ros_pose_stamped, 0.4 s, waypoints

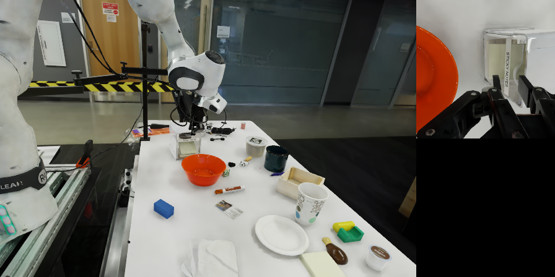R 450 377 164, -12 43 -89, -20 87 45, 24. Camera 340 -513 514, 18 90 -39, 98 -16 8
pose: {position: {x: 0.4495, y: 0.3768, z: 0.1645}, orientation: {x: 0.112, y: -0.966, z: -0.229, w: 0.035}}
gripper: {position: 0.0241}

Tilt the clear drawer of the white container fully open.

pose: {position: {x: 0.4567, y: 0.3833, z: 0.1660}, orientation: {x: 0.114, y: -0.964, z: -0.240, w: 0.029}}
gripper: {position: 0.0243}
